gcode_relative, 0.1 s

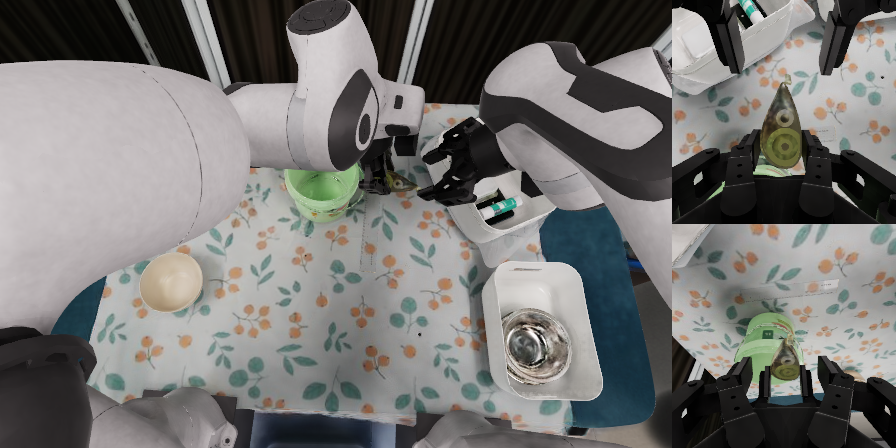R 422 -135 237, 7 54 -84, -99 13 0, 58. L 430 -64 208, -4 -33 -94, -99 12 0, 36. Camera 80 7 838, 37 1 -93, 8 -100 2

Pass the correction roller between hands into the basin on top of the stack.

T1 G91 G1 X0.0 Y0.0 Z0.0 A0.0 B0.0 C0.0 S57.8
T2 G91 G1 X0.0 Y0.0 Z0.0 A0.0 B0.0 C0.0 S0.0
